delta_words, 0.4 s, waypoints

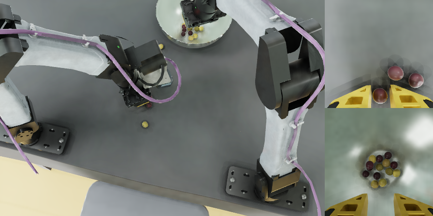R 94 766 544, -11 93 34, 95 -1 32, 23. L -56 845 351, 19 98 7, 35 0 -94, 15. Camera 858, 0 94 35, 100 0 0

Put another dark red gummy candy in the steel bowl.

R right 13 up 77 near 81 tipaway 13 ccw 3 tipleft 5 open 1 L left 11 up 26 away 17 tipaway 2 ccw 4 tipright 3 close 15
